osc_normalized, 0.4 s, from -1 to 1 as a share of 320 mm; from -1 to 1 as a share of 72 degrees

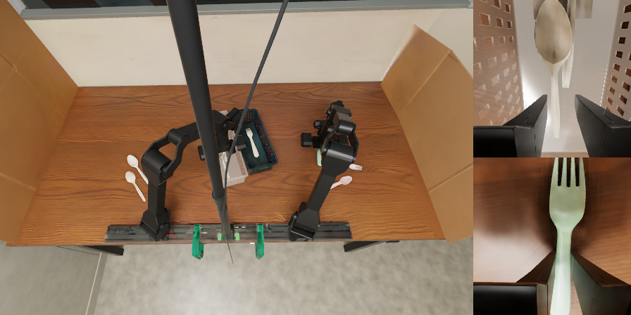R 359 -391 13, 0 -1 -100, -6 -100 1, 12. L 302 28 54, 1 -1 -100, 28 -96 1, 24. Camera -171 -39 915, 48 1 -88, 1 -100 -1

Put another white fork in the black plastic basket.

[0.001, 0.002, 0.035, 0.000, 0.000, 0.000, 1.00, -0.003, 0.006, 0.067, 0.000, 0.000, 0.000, 0.41]
